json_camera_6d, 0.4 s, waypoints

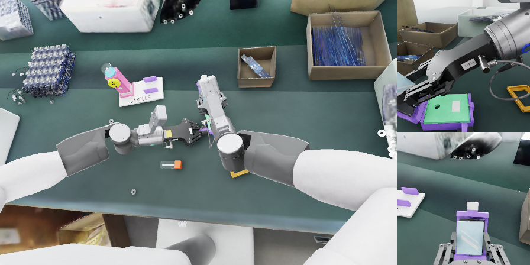R 31 -118 745, -19 -64 75, 95 -30 -2, 41. L 15 -7 779, 95 -10 29, 20 91 -37, 10. Camera 737, -18 -33 -92
{"right": {"position": [0.031, -0.118, 0.745], "rotation": [-0.236, -0.710, -0.663, 0.953, -0.301, -0.018], "gripper": 0.041}, "left": {"position": [0.015, -0.007, 0.779], "rotation": [0.222, -0.409, -0.885, 0.205, 0.907, -0.368], "gripper": 0.010}}

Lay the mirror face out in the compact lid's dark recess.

{"right": {"position": [0.032, -0.122, 0.759], "rotation": [-0.241, -0.711, -0.661, 0.955, -0.296, -0.030], "gripper": 0.029}, "left": {"position": [0.015, -0.007, 0.779], "rotation": [0.222, -0.409, -0.885, 0.205, 0.907, -0.368], "gripper": 0.000}}
